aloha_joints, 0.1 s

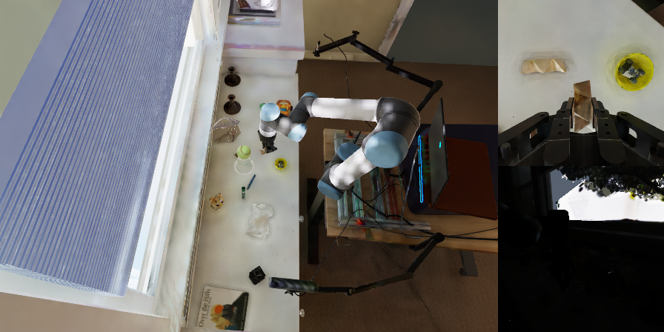R joints -208 -101 133 -121 -90 117, 372 -47 92, 0 0 -100, -58 82 0, 19. Camera 397 728 1404, 3 -46 -89, -100 -8 0
[-3.632, -1.767, 2.318, -2.119, -1.572, 2.037, 0.23]

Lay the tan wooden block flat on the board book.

[-3.313, -1.751, 2.284, -2.101, -1.571, 2.461, 0.00]
